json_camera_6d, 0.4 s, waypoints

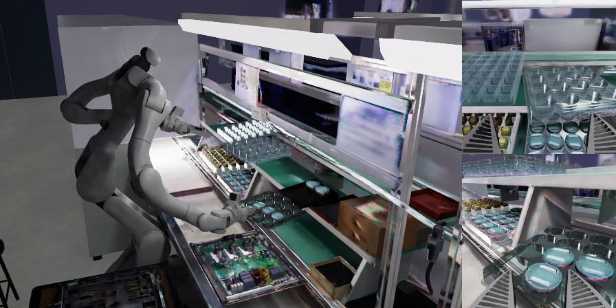R 68 250 1886, 34 -2 94, 93 13 -34, 67. L -141 -115 2161, 87 20 46, 38 32 -87, 119. Camera 937, 0 -94 -34
{"right": {"position": [0.068, 0.250, 1.886], "rotation": [0.114, -0.991, -0.067, 0.932, 0.130, -0.339], "gripper": 0.067}, "left": {"position": [-0.141, -0.115, 2.161], "rotation": [0.318, -0.927, -0.198, 0.384, 0.316, -0.867], "gripper": 0.119}}

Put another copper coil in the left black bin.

{"right": {"position": [0.079, 0.256, 1.904], "rotation": [0.110, -0.991, -0.072, 0.930, 0.129, -0.344], "gripper": 0.030}, "left": {"position": [-0.141, -0.115, 2.161], "rotation": [0.318, -0.927, -0.198, 0.384, 0.316, -0.867], "gripper": 0.119}}
